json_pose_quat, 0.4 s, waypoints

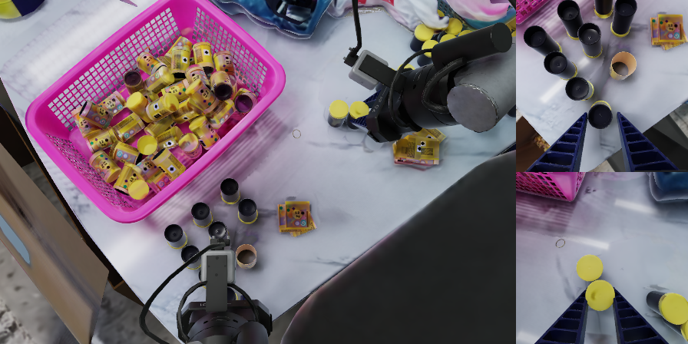R 363 -335 38, 52 23 -82, 41 -91 0, 30. L 250 17 40, 40 -29 -87, -58 -81 0, 40. Camera 143 43 899, 26 -20 -94, -61 -79 0
{"right": {"position": [0.363, -0.335, 0.038], "rotation": [0.063, -0.933, -0.202, -0.291], "gripper": 0.030}, "left": {"position": [0.250, 0.017, 0.040], "rotation": [0.080, 0.920, -0.295, 0.245], "gripper": 0.040}}

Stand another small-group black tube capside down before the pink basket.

{"right": {"position": [0.361, -0.329, 0.113], "rotation": [0.141, -0.956, -0.080, -0.244], "gripper": 0.018}, "left": {"position": [0.258, 0.016, 0.090], "rotation": [0.183, 0.919, -0.250, 0.243], "gripper": 0.041}}
